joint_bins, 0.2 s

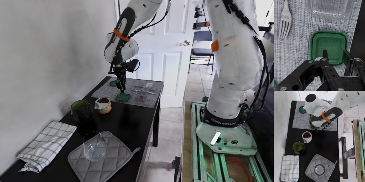R joints -11 22 -10 -126 3 145 -28, 509 -195 71, -6 -2 -100, -10 100 -1, 30. Camera 165 511 541, 29 -80 -53, -95 -31 -4

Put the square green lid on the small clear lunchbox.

129 127 129 127 128 130 129 92
